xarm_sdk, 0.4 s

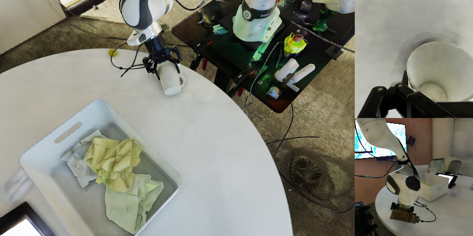R 395 -68 41, 1 56 -83, -80 50 33, 80. Camera 745 374 773, -30 -34 -89, -75 67 0
arm.set_servo_cartesian([394.8, -67.7, 40.6, 158.3, 27.4, -132.3])
arm.set_gripper_position(774)

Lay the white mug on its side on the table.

arm.set_servo_cartesian([397.3, -67.7, 37.9, 158.6, 27.8, -132.0])
arm.set_gripper_position(390)
